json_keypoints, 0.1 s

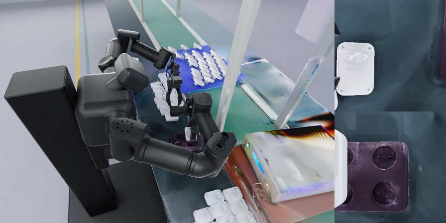R 355 -8 106, 0 0 -100, 24 97 0, 82. L 345 275 86, -5 -34 -94, -99 16 0, 50. Camera 22 -679 1002, 20 69 -70, 96 -28 0
{"right": {"points": [355.2, -8.2, 226.5, 342.6, -57.4, 106.4, 367.0, 41.7, 106.6]}, "left": {"points": [351.6, 315.9, 198.1, 311.0, 280.3, 85.5, 379.7, 269.4, 85.6]}}

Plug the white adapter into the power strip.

{"right": {"points": [354.9, -8.4, 220.8, 343.8, -52.0, 100.7, 365.5, 35.7, 100.9]}, "left": {"points": [350.1, 308.7, 196.0, 317.7, 272.2, 83.3, 369.1, 263.6, 83.3]}}
